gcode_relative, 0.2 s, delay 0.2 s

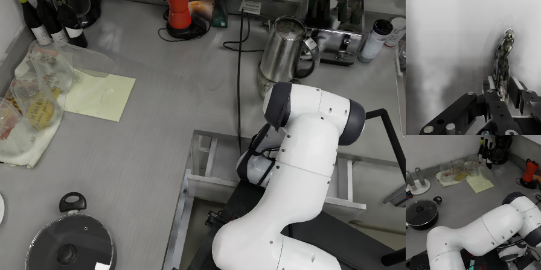R 423 98 -161, 9 1 -100, -93 -35 -9, 21. Camera -174 62 1142, 42 25 -87, 52 -85 0

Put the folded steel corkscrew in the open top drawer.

G91 G1 X0.1 Y0.0 Z0.4 A0.0 B0.0 C0.0 S0.2
